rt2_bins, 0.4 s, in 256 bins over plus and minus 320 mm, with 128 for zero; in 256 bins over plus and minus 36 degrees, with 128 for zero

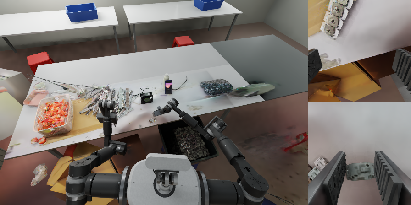R 646 26 63, 46 19 -87, 40 -92 1, 30. L 485 429 86, -2 -1 -100, -1 -100 1, 80. Camera -119 50 1163, 63 2 -78, 5 -100 2

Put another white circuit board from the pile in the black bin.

0 123 116 126 127 137 126 179 128 128 128 128 128 128 0
